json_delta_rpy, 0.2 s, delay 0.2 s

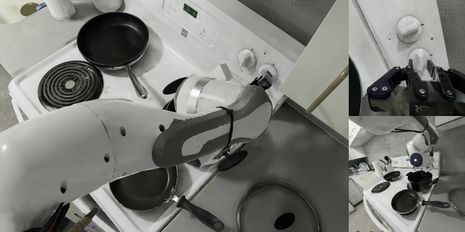R 750 -284 220, 95 -19 -27, 16 -45 88, 36. Camera 260 -288 825, 40 23 -89, 49 -87 0

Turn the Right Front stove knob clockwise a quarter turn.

{"arm": {"position": {"x": -18.8, "y": 9.2, "z": 5.8}, "rotation": {"roll": -4.3, "pitch": 1.2, "yaw": 0.9}}}
